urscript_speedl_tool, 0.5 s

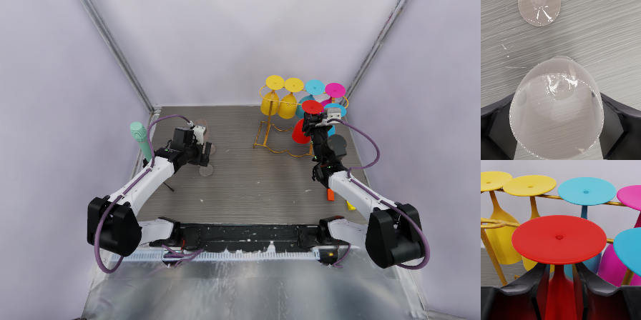R 252 553 512, -8 -23 97, 100 0 8, 25. L -197 723 426, 19 77 61, 96 0 -29, 67. Camera 855, -2 87 49, 100 3 0

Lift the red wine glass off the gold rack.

speedl(in_tool([-0.006, 0.001, -0.001, 0.00, -0.03, 0.00]), a=5) # right
rq_move(255) # right
speedl(in_tool([-0.017, 0.001, -0.007, 0.00, -0.08, 0.00]), a=5) # left
rq_move(1) # left
